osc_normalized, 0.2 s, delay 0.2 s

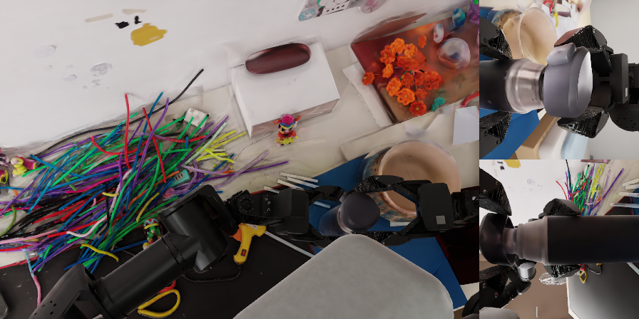R 207 -183 245, 31 92 -23, -95 32 2, 68. L 196 -206 150, -37 -87 -32, -92 38 1, 67. Camera 179 46 1004, 24 -9 -97, -34 -94 0

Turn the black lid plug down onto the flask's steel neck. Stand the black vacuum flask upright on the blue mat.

[-0.001, 0.001, -0.002, -0.012, -0.001, -0.010, -1.00, 0.000, 0.000, 0.000, 0.000, 0.000, 0.000, 0.43]
